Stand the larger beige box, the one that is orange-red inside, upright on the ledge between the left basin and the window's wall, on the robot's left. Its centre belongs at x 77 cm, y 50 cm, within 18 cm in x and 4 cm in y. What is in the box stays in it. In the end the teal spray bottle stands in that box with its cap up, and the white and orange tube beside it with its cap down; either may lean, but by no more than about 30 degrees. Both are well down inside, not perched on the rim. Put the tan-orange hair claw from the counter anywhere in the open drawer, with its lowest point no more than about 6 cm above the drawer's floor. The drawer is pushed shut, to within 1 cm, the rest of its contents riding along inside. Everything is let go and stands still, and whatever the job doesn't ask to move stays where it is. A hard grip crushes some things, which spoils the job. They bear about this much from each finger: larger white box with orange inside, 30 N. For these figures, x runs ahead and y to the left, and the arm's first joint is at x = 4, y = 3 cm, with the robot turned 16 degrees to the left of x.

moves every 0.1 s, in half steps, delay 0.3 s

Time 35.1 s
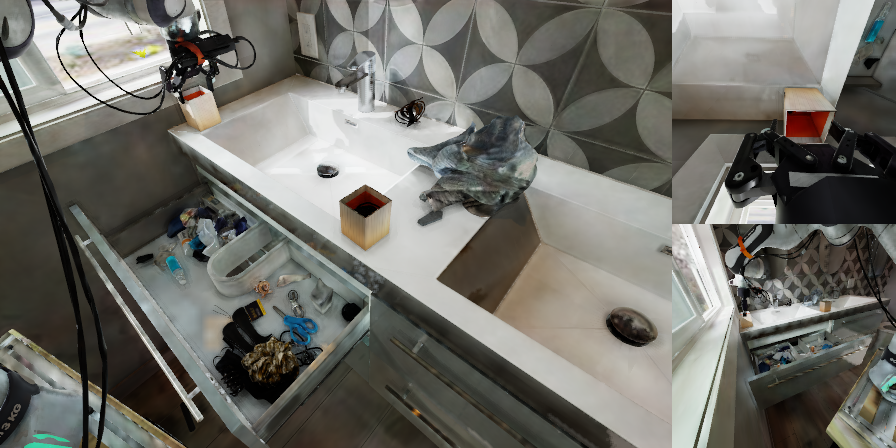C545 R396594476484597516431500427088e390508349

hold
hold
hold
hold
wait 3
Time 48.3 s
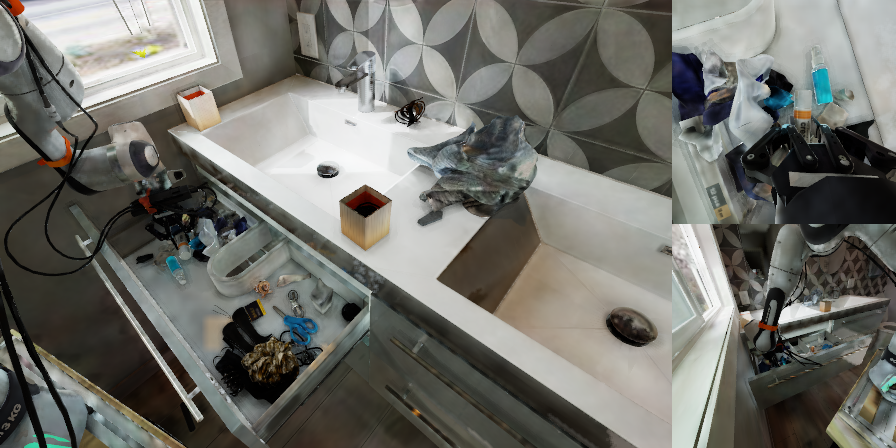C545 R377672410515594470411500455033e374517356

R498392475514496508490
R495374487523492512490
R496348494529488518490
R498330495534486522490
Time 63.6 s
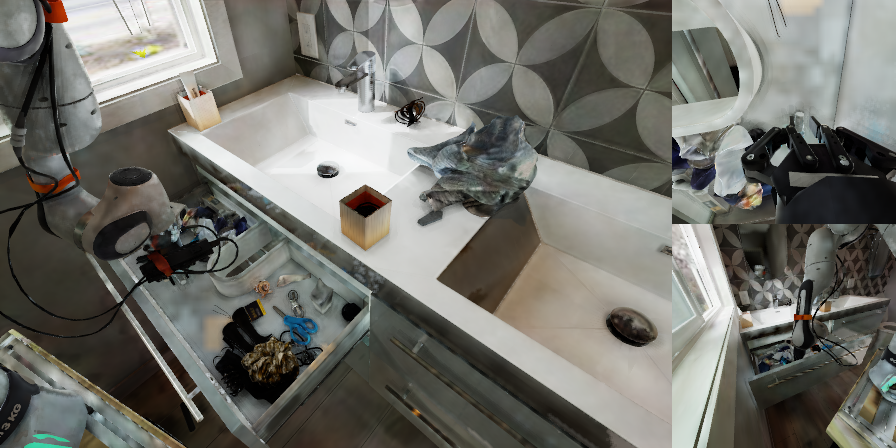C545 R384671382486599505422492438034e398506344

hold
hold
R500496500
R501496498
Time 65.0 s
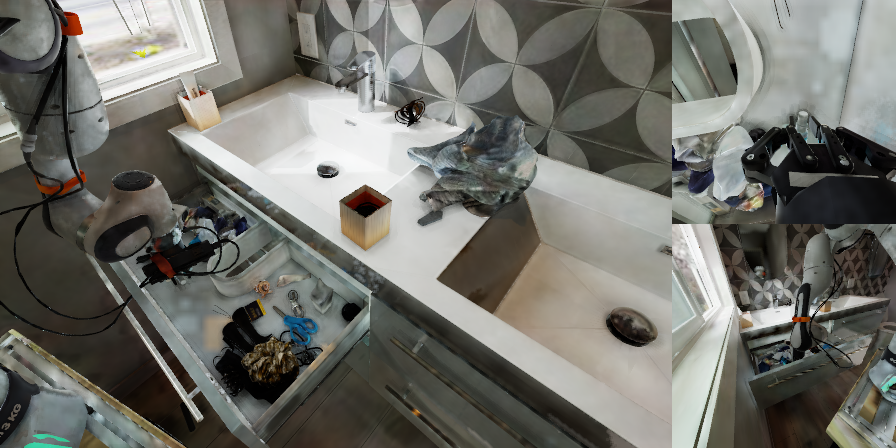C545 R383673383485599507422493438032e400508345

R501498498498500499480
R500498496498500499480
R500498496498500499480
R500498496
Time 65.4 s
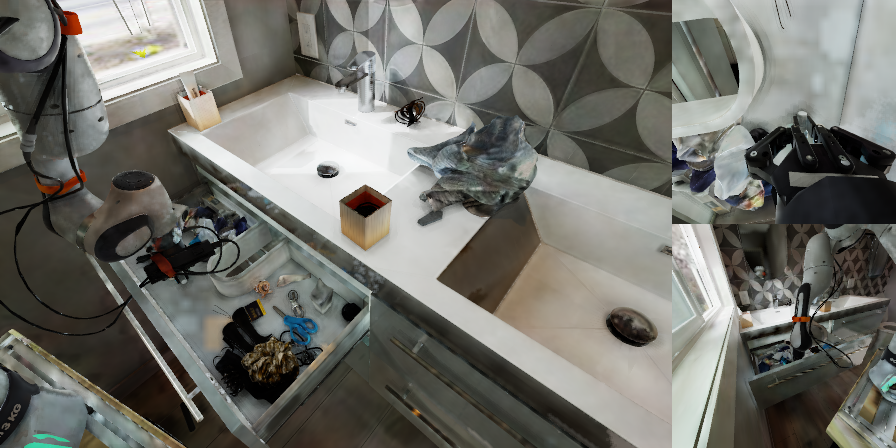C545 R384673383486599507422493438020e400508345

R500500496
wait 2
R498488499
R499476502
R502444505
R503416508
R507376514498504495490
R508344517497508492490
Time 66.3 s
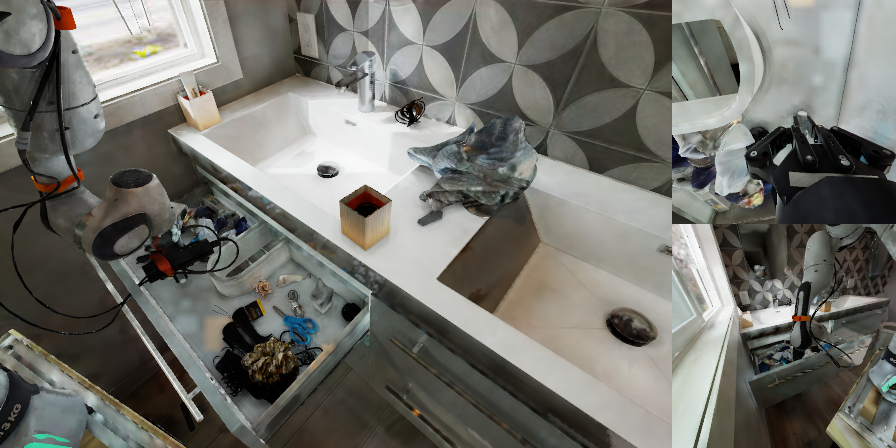C545 R383672383486599506422493438020e398506344

R511322520494512489490
R515308520491516485490
R521308522492524483490
R526314525490528482490
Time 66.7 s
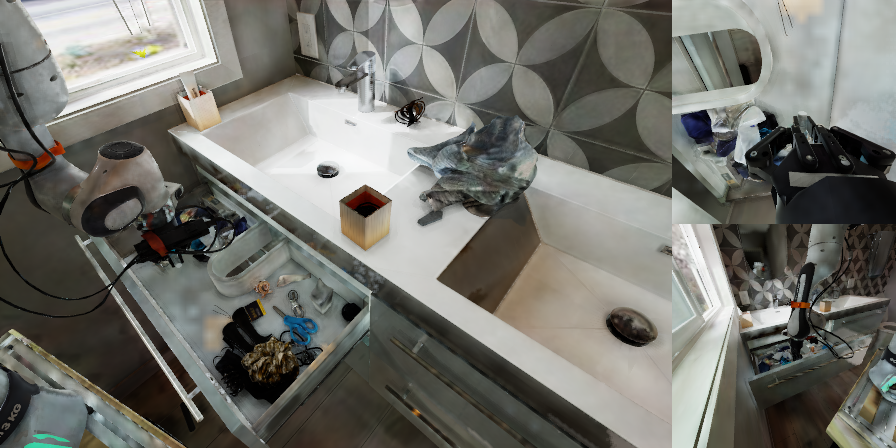C545 R385656387488599505421493439020e391494334

R535328529490542484490
R546340540489554486490
R554354560489576491490
R560368575490594493490
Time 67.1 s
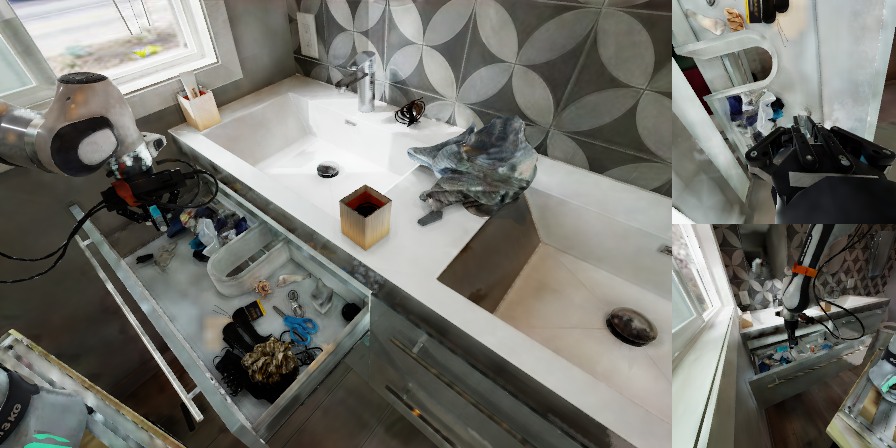C545 R386628391494600502414496448020e378479313

R566376587489610495490
R572380594486622496490
R576380598486628496490
R579380603486632498490
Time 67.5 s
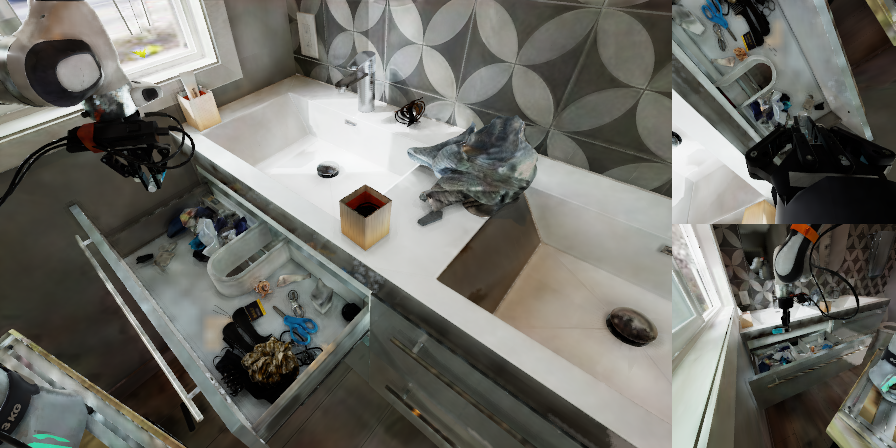C545 R390604399496600500401496485020e376475300

R574388612483632503490
R568398621482634510490
R555416630484632521490
R546434637484628530490
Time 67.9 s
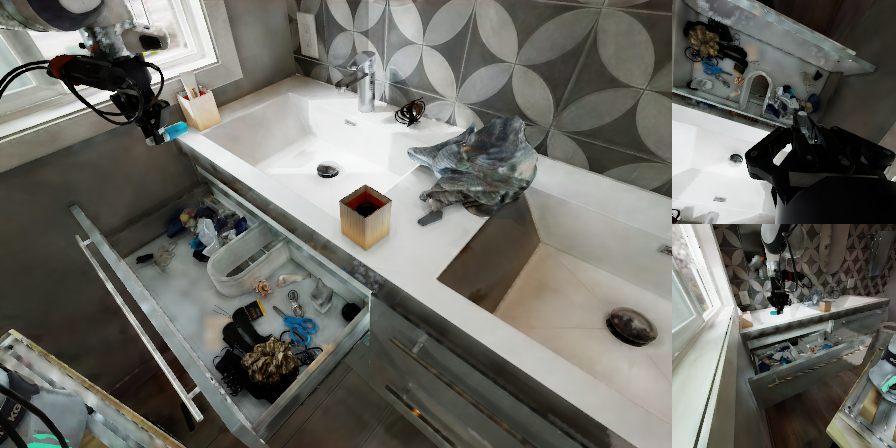C545 R397583410494600498412495548020e377476301

R536454639486624540490
R531468641488622547490
R525478640490620552490
R524482638492618556490
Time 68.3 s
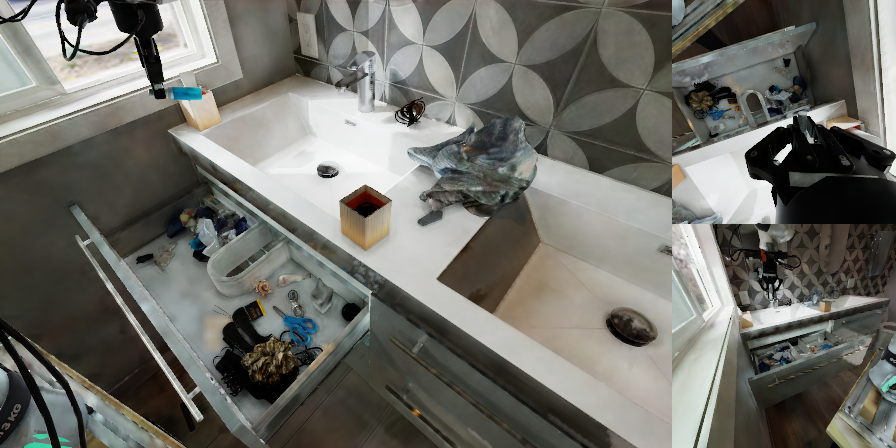C545 R401566425480598502461490592020e380478309

R521490630499604561490
R520496625506594564490
R521510615519578570490
R521522604530566575490
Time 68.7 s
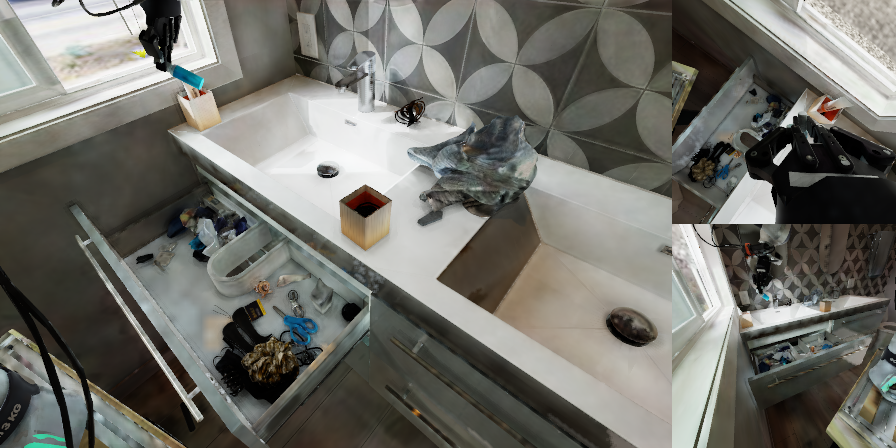C545 R400558443458589519522490597020e385482318

R519538585541550575490
R519550570549538572490
R521554556545530562490
R523554547540526553490
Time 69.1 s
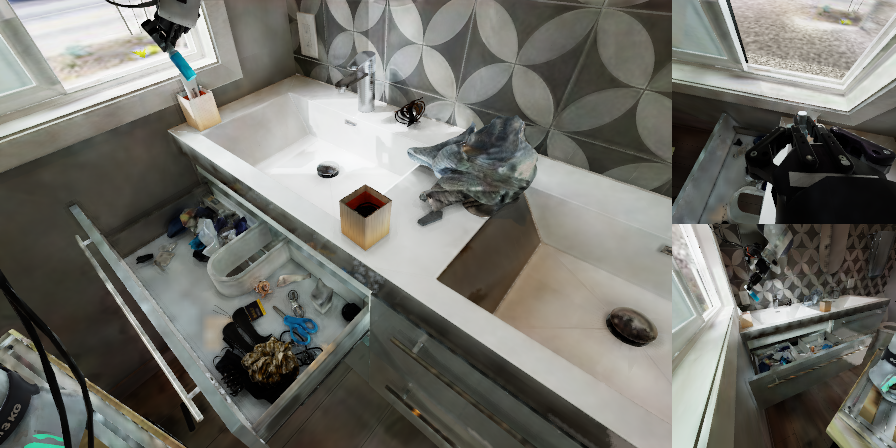C545 R397554460439563548558495581020e388485322

R512548542528518539490
R502542540520512529490
R499536532510508516490
R498532528503504508490
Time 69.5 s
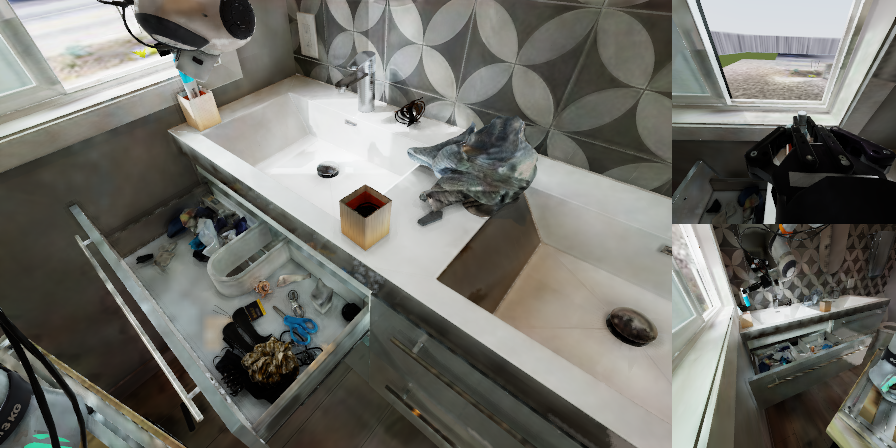C545 R396557468432525569571498571020e392488326

R509528519
R518528515
R525530513
R525530513
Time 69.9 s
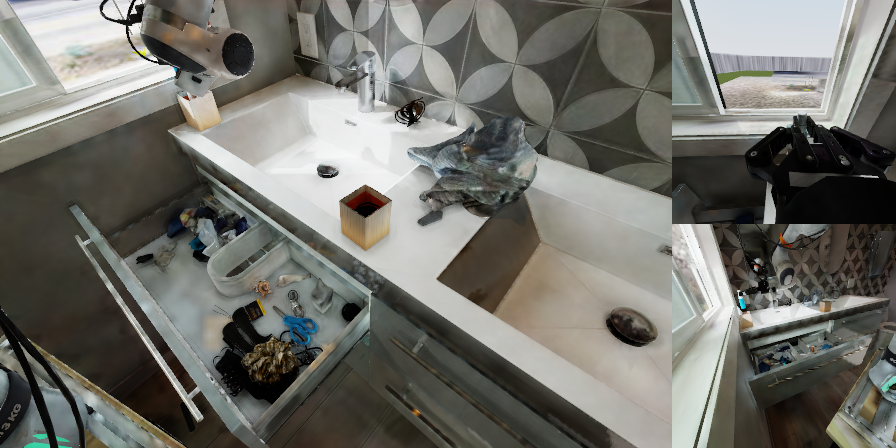C545 R393558472432514572573499568020e394490329

R525530513
R525530513
R523530512
R517524512
R509514509
R504506506
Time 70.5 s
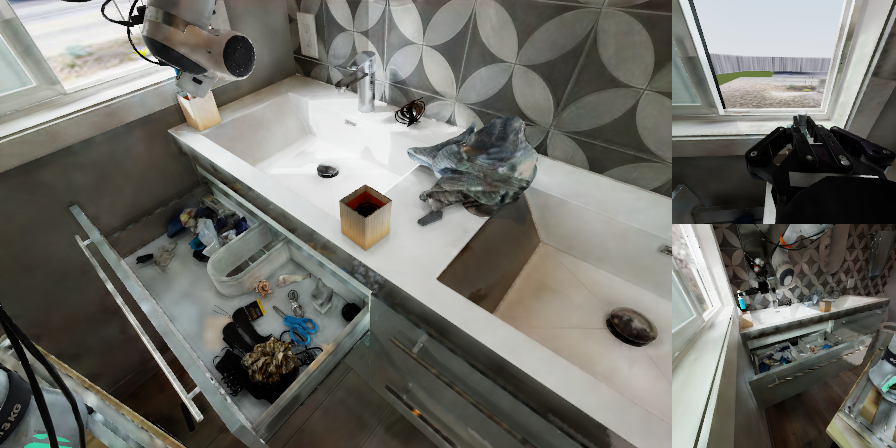C545 R394559472433514573573499568020e395491329

hold
hold
R497498497
R498500495
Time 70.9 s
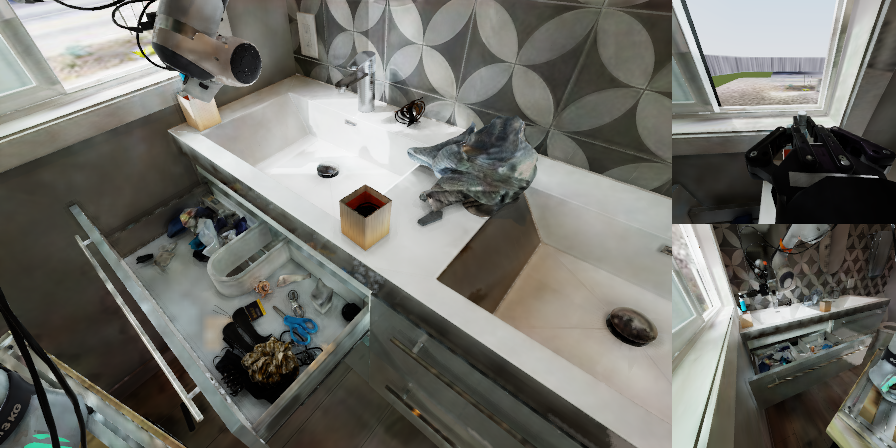C545 R396562474433514573574500567020e397493331

R498500495
R499500493
R499500493
R499500493
R499500493
R498508490
R499516488
R499532488
R499546488
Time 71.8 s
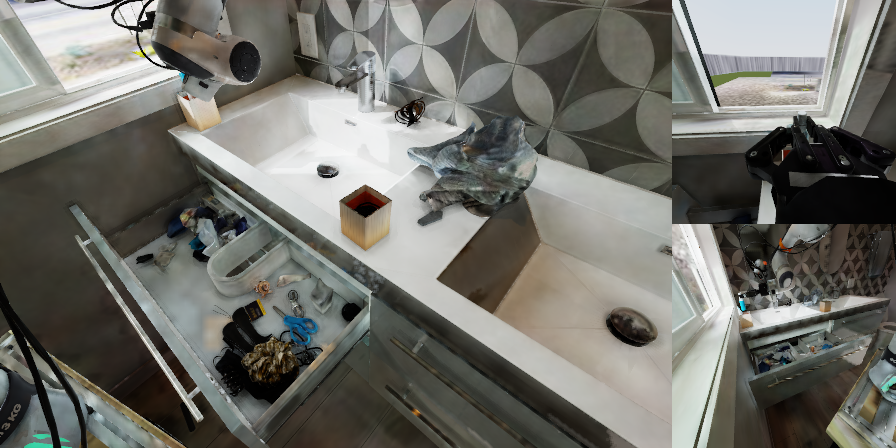C545 R396562474433514573574500567020e397493331

R500556491
R501562492
R501562492
R500560489
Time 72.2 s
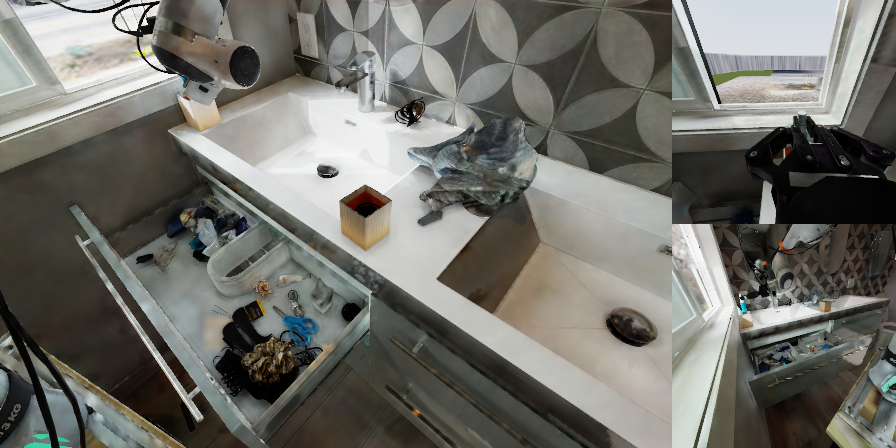C545 R395565473433515573574500567020e397493332

R500552491
R501546494
R501538498505502504490
R500534500506502505490
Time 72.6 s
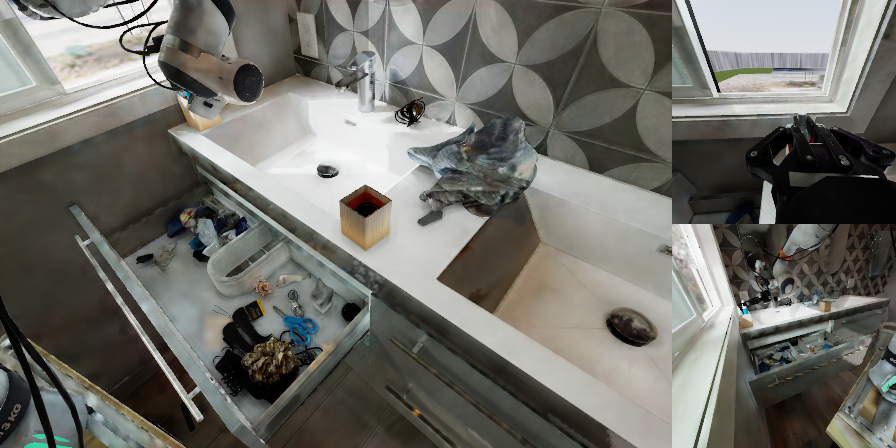C545 R395574471433517572573500568020e398495333

R501530503506502505490
R501526503506502505490
R500516504506502507490
R502506505506502507490
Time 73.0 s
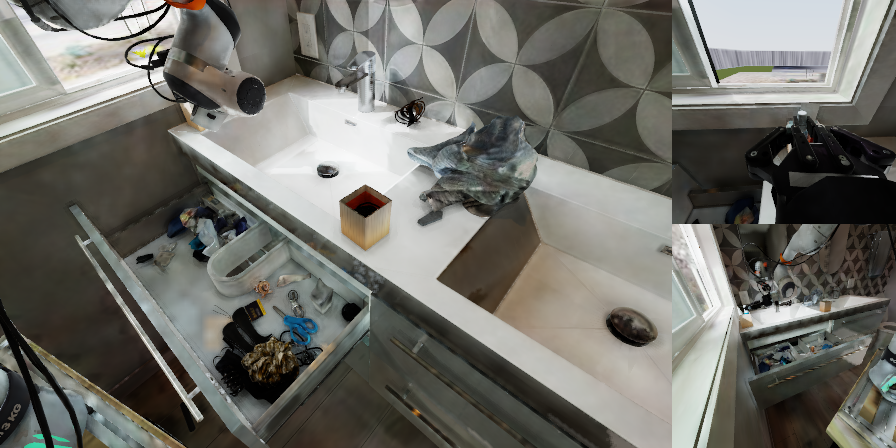C545 R395580470433518572573500568020e399497335

R501498507507502508490
R501494507508502506490
R501494507508502506490
R501494507507502508490
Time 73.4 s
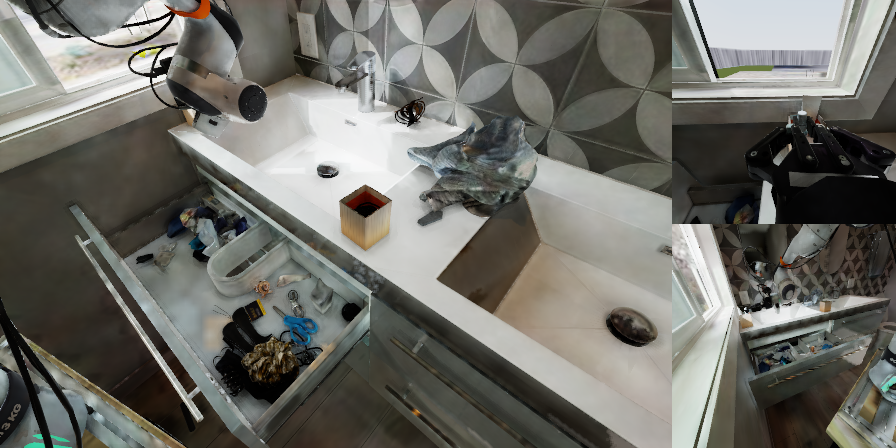C545 R395584470433518572573500568020e400498336

R502496505506502507490
R501500503
hold
hold
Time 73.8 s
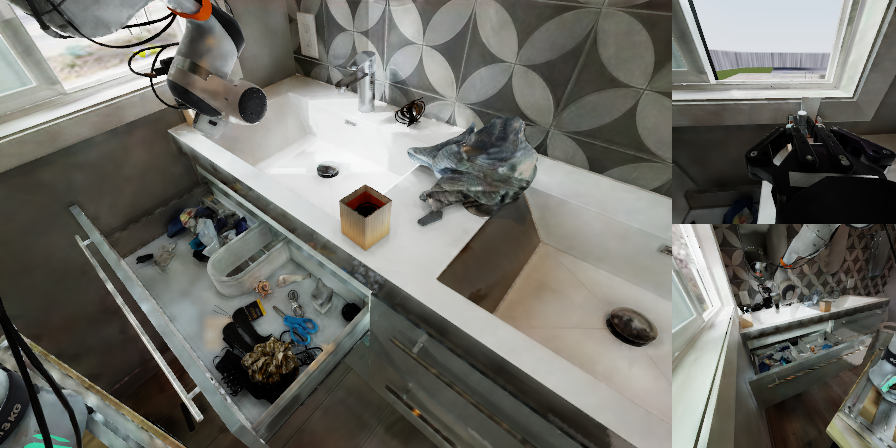C545 R395583470433516573574500568020e400499336

hold
hold
hold
hold
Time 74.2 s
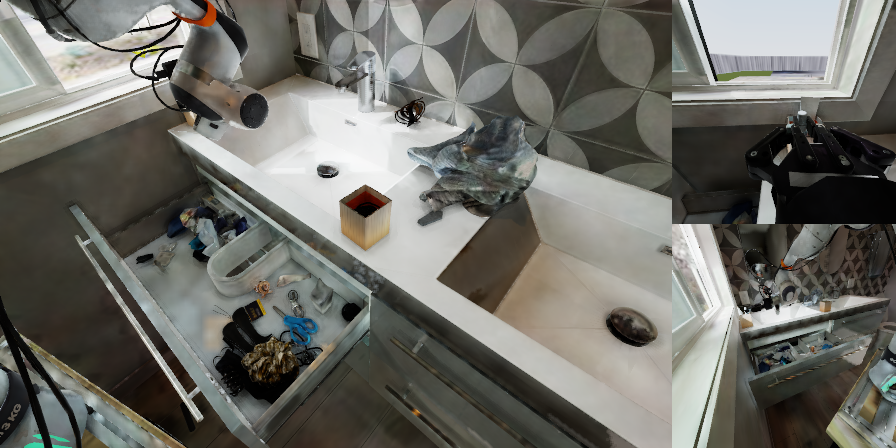C545 R395583470433514573574501567020e401499337

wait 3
R500500500498500499529
R500500500498500499529
R500500500498500499529
R500502500498500499520
R500502500498500499512
hold
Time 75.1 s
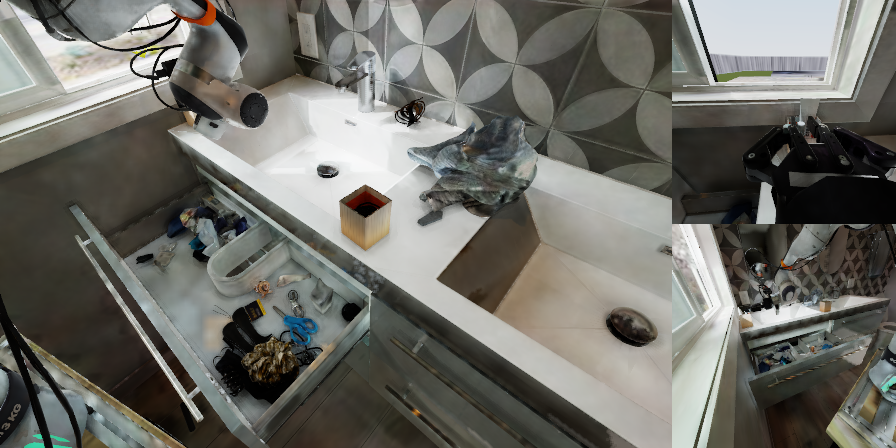C545 R395583471433514573574500567033e401499337

hold
hold
hold
hold
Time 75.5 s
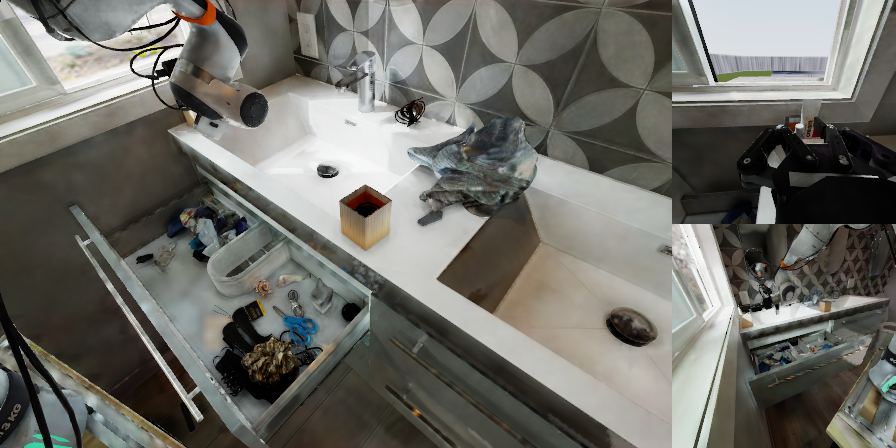C545 R395583471433514573574500567049e401499336

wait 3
R509500491
R515496481
R531488461
R546482442499498497500
R537482427494492489500
R522484418489484482500
R496488411479474469500
R479492405471468456500
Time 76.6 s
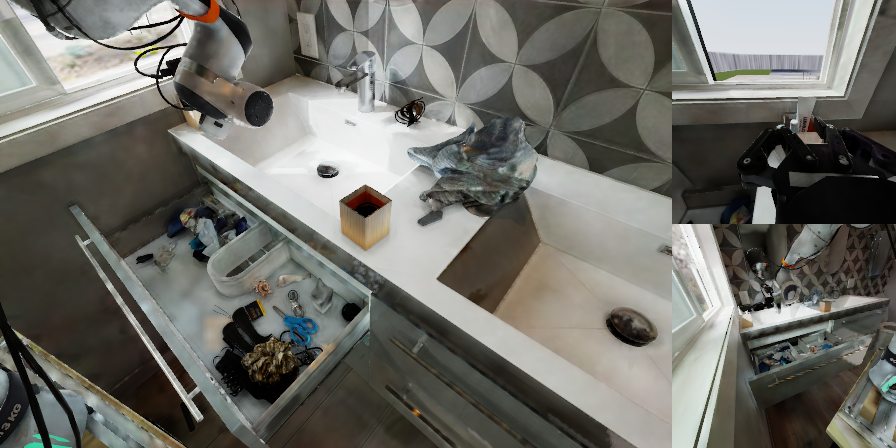C545 R400583468434516574575500567049e401498335

R471498395463460442500
R468506387456456427500
R463510378453452420500
R459512372454450418500
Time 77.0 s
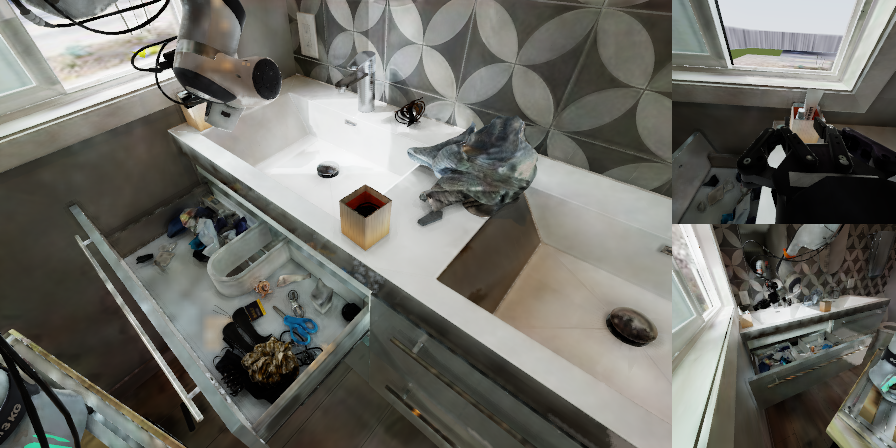C545 R402582458429535562564495576049e399493330

R446524362461446421460
R434536354467444426460
R416554346481442441460
R402564342489440451464
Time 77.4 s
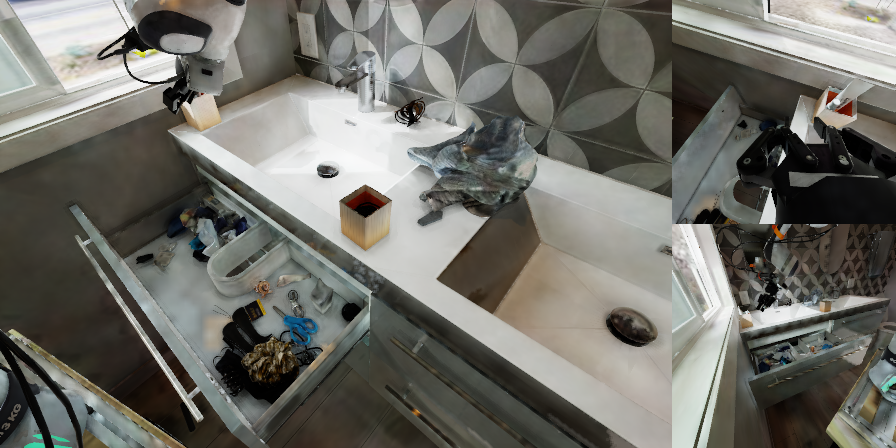C545 R397583443440574531539494592048e390486323

R390572339497438463473
R384574338502434470482
R381574337505430474492
R382574337507428475500
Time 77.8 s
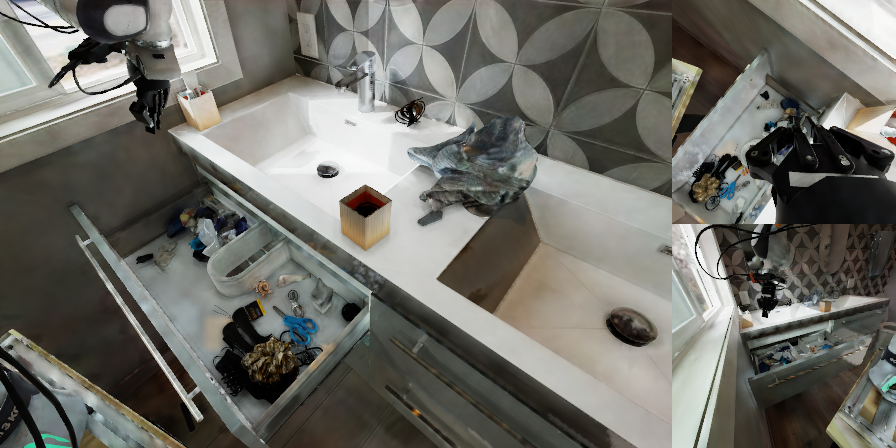C545 R383590425461592507509496600014e380480314

R384572338507428475500
R388572340507428475500
R393568344507430475500
R398568351506432476500
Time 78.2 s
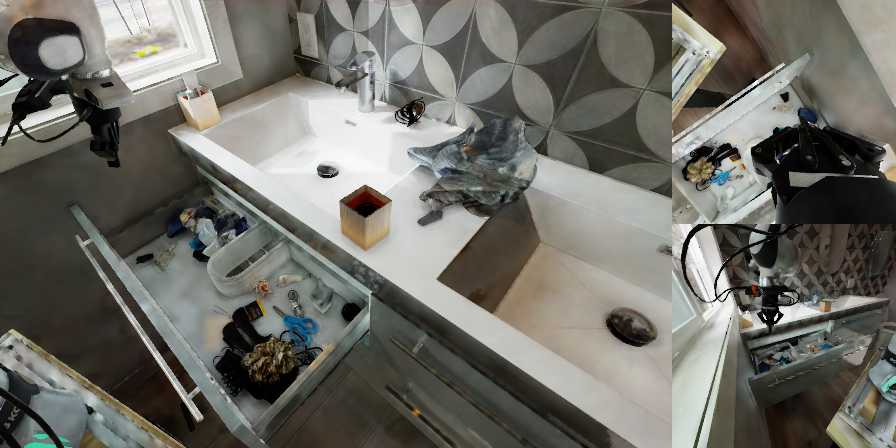C545 R363600406473596498476495597000e374476304

R419572369507440479500
R435576387506448481500
R463590416506462483500
R480600436505472485500
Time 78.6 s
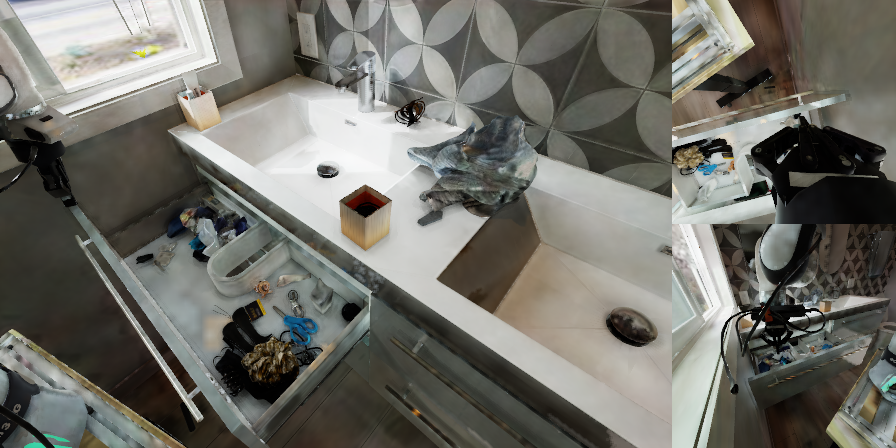C545 R343611387486599495446497584000e368475297

R495614458503484488500
R500626471501490492500
R505626480498494495500
R507622484497496497500
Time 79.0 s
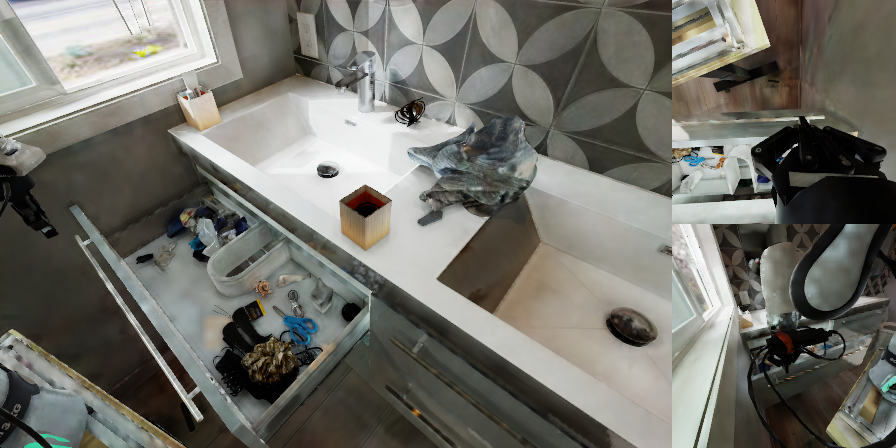C545 R335622376496600499431498572000e365476298

R518596495
R520570505
R525542518
R527524523
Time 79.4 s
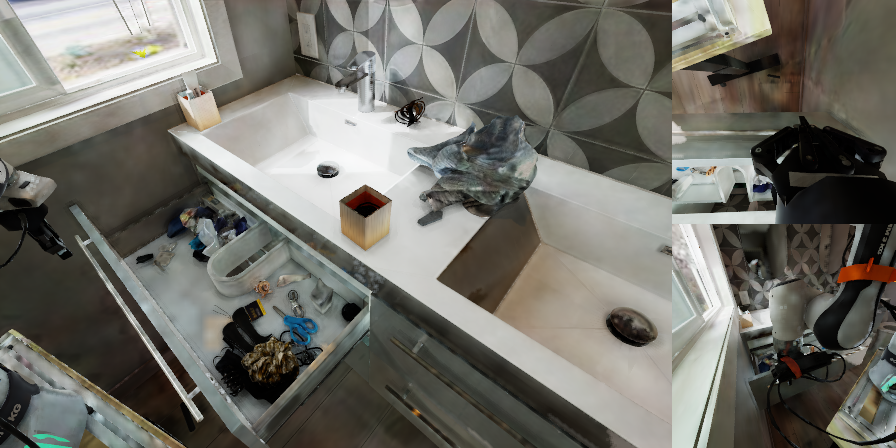C545 R335637374499600502429498570000e366480314

R532516526
R538512524497496497500
R556512536498494495500
R575512553500494491500
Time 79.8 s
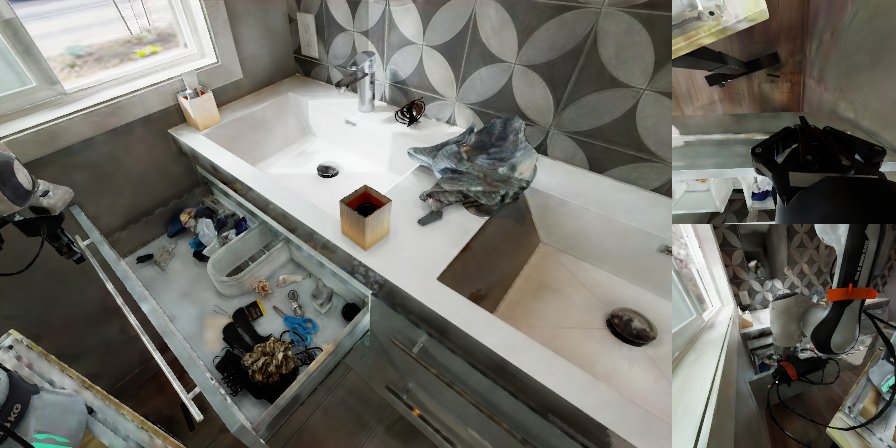C545 R337643377499600502430498571000e367483322

R594512573502494490500
R606512587502494490500
R612512592502494490500
R612510592503494488500
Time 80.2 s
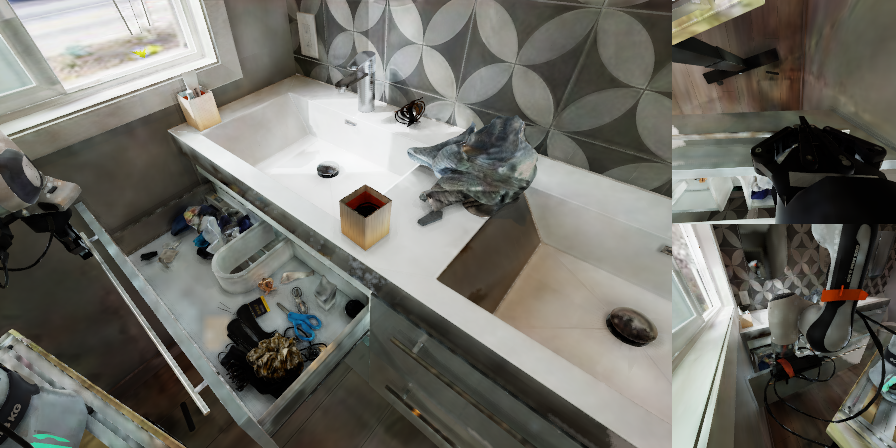C545 R341643381500600503430498572000e367484324

R609510589501494487500
R606510585501492487500
R605510584501492487500
R605510584501492487500
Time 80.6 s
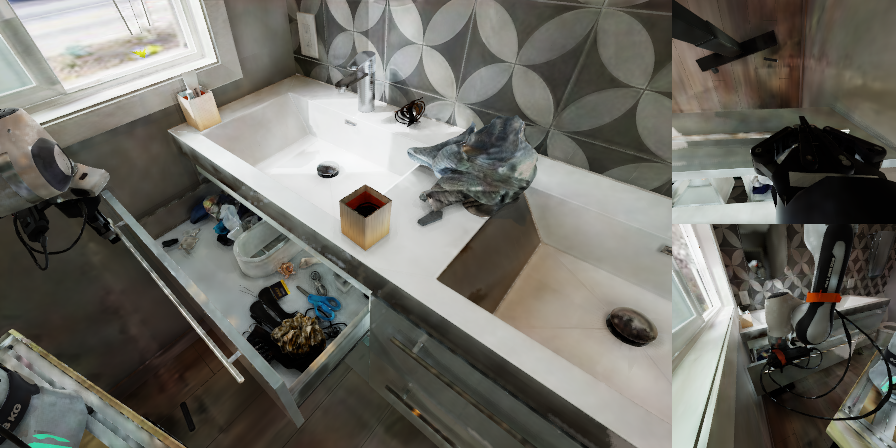C545 R353643394502600507431496572000e370486327

R605510584499492487500
R605510584499492487500
R606510585499494487500
R606510587501494487500
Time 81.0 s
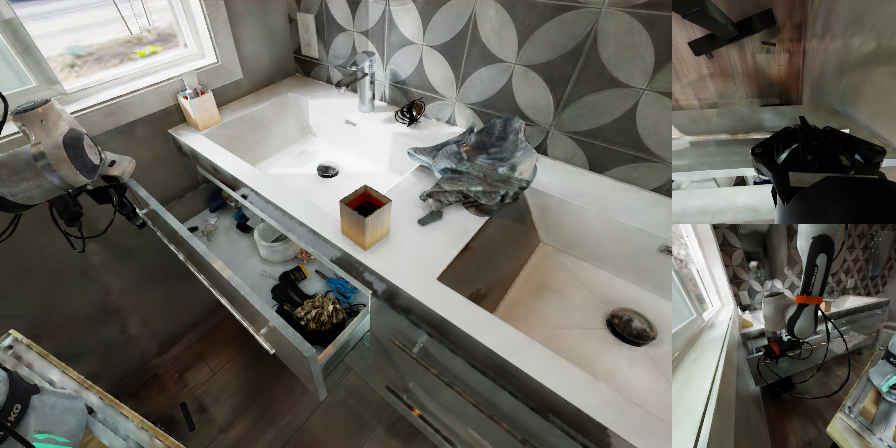C545 R364643406506599511431496572000e373489332

R606510585501494487500
R605510584501492487500
R591510570499492488500
R578508557496492489500
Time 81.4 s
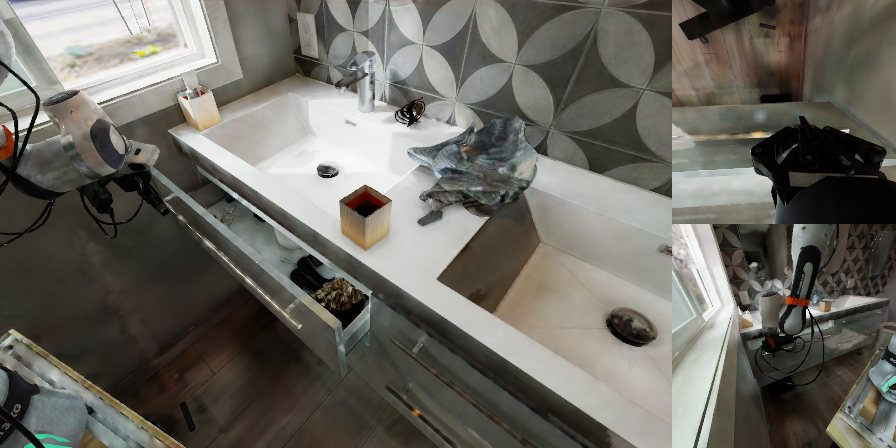C545 R376643417509599514431496572000e375492336

R561508540495492491500
R549510527494492493500
R542510519492494494500
R540512514492494494500
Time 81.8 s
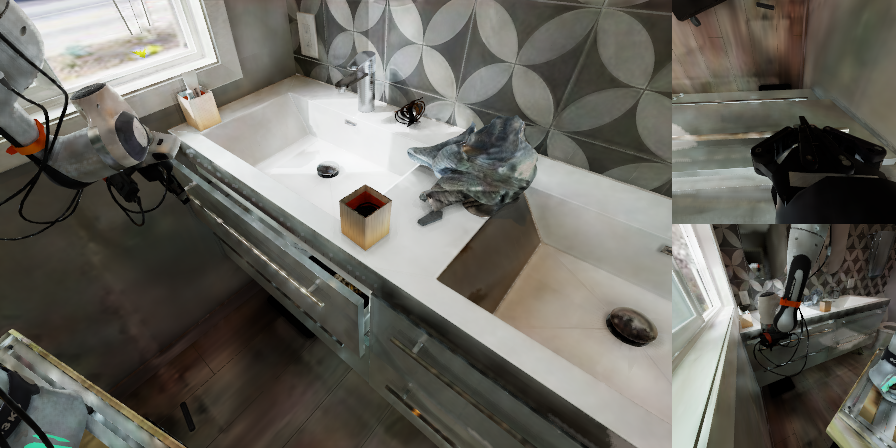C545 R386643428512598517431496572000e378496340

R538512513492494494500
R538512513493494497500
R533512508493494497500
R531512505493494497500
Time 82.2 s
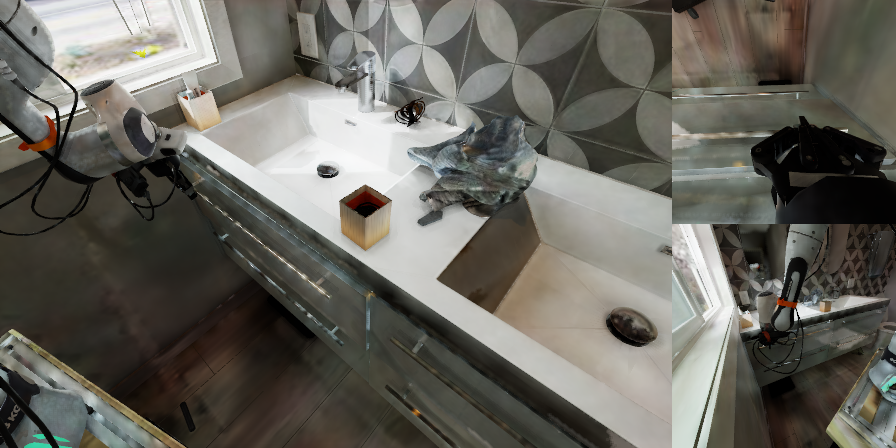C545 R389643431513598518430497572000e379498342

R527512499493494497500
R523512497492494499500
R522512495490494498500
R520512494492496499500
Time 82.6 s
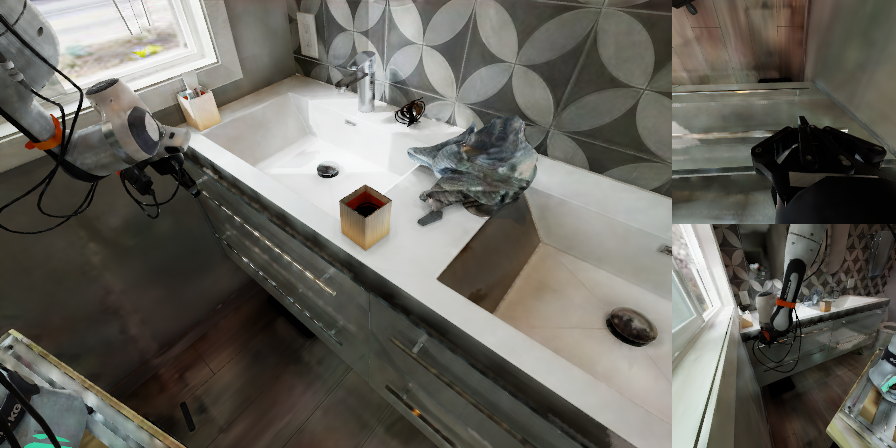C545 R391643433514597518430497571000e380498343

R520510496492496499500
R518508495494498499500
R512506497
R508504497
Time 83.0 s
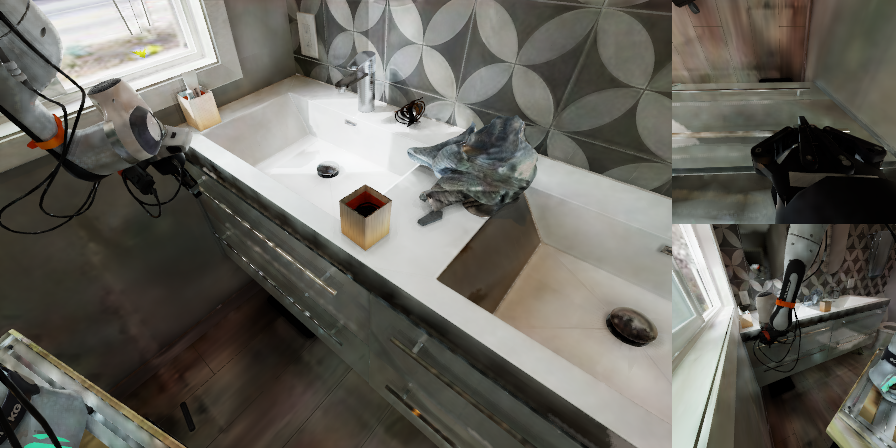C545 R392644433514598517429498570000e380499343

R503500499
hold
R491496491
R482492481
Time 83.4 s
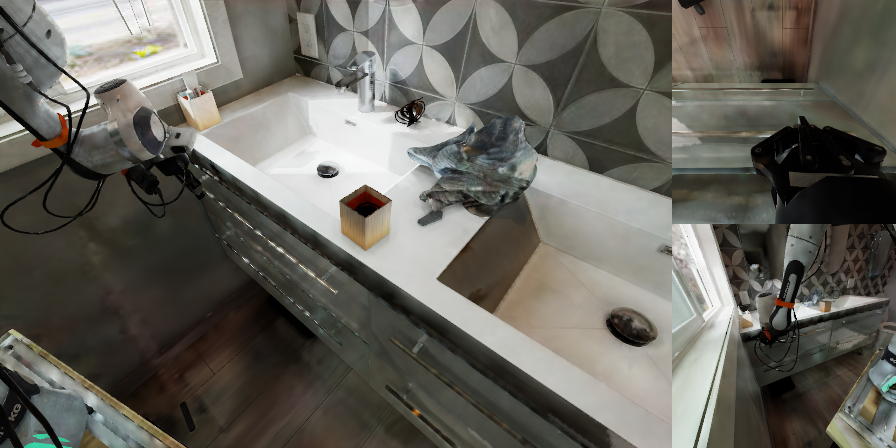C545 R393645433514598515428500570000e381499343

R462476459501500498540
R442458434501500498540
R432426417501500498540
R433396404501502498540
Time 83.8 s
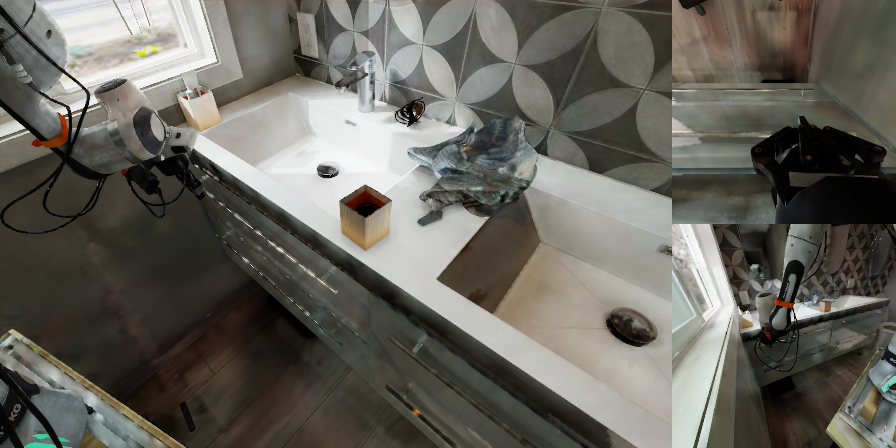C545 R393645433514598514428500570002e381499343

R449392409501502498540
R461398412500504500540
R469424422500504500540
R471448432499504502540
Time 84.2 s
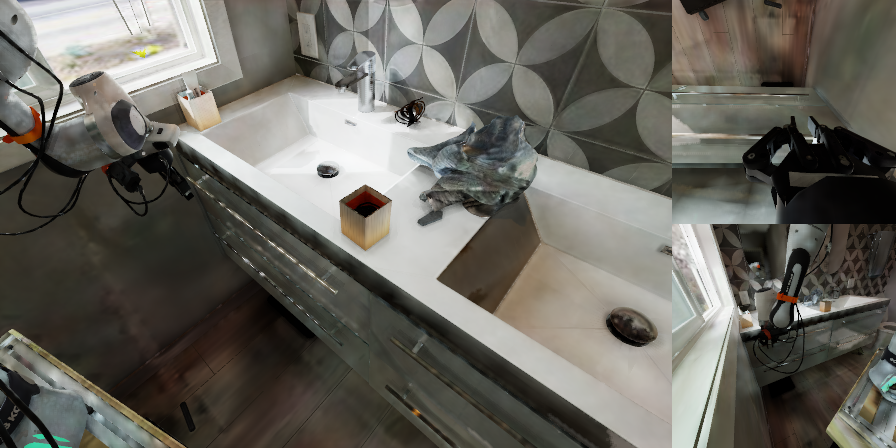C545 R386637428514598515427500568034e378493337

R474472445499502502532
R477488454499502502524
R478496462497502501515
R478498466497502501506
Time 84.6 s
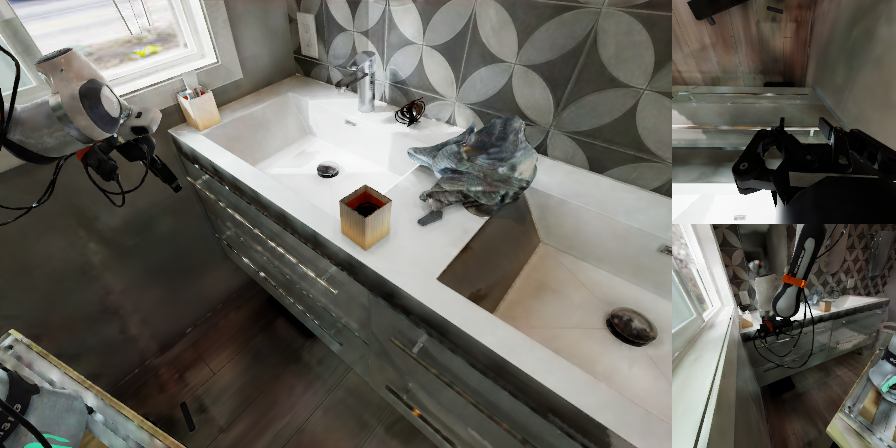C545 R384626422515598516428500569069e376485326

R479496469
R478496470
R481496474
R487494481
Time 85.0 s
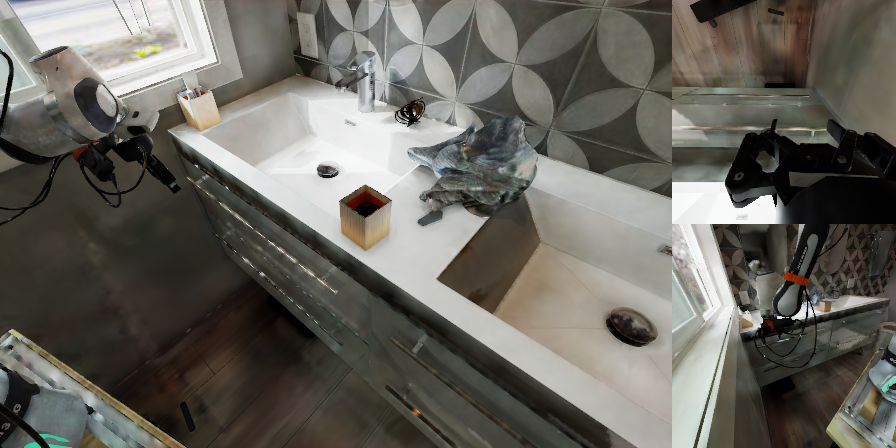C545 R384625420515598515428500569088e376484324

R494494489
R500496496
hold
R503502503
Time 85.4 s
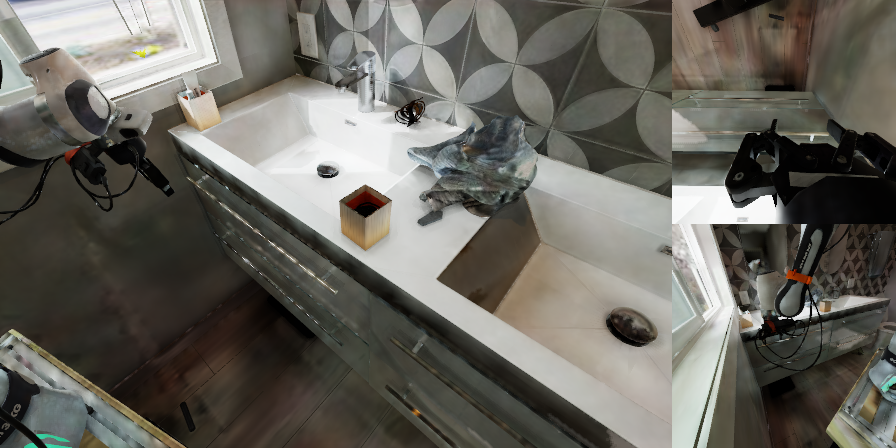C545 R381625417514598514428501569088e375483323

R505504504
R505504504
R503504503
R503504503
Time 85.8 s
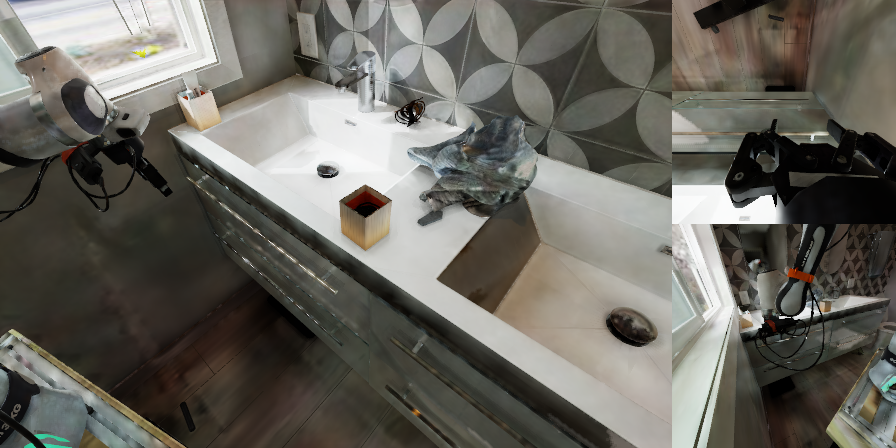C545 R381624416515598514429500570088e375483321

R500504504
R500504504
R500504504
R500504504
R500504504
R500502504
R499502506
R499500506
R499500506
R500500504
hold
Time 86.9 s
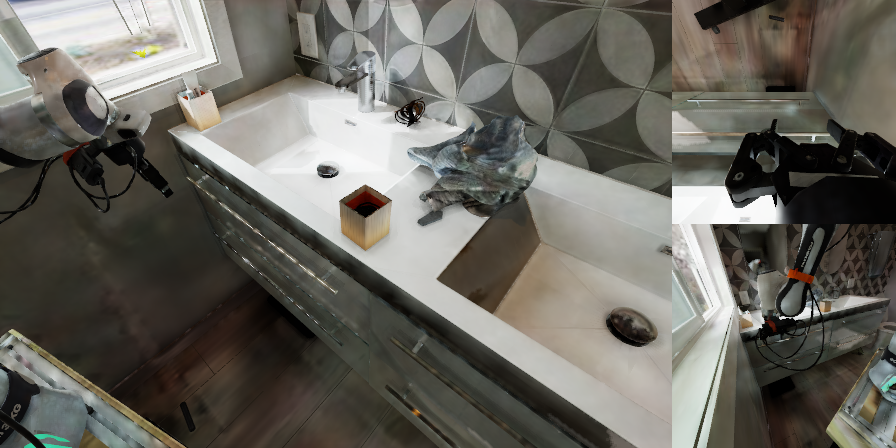C545 R381624416515598514429501570088e375483322

hold
hold
hold
hold
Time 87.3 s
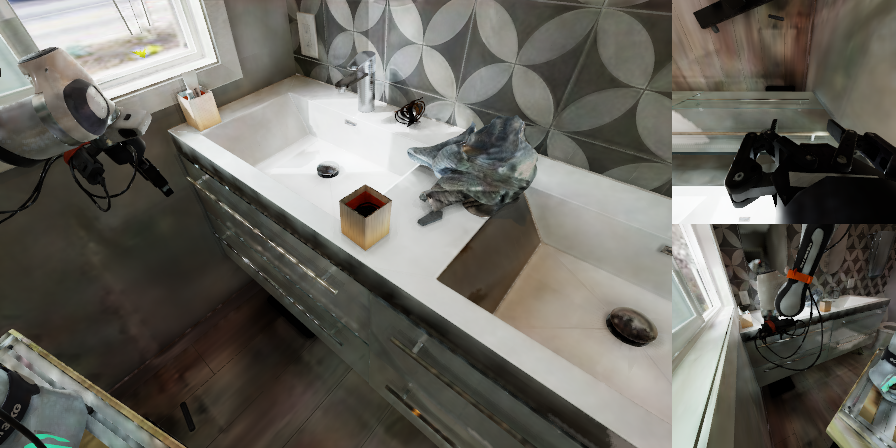C545 R381624417515598514429501570088e375483322

done
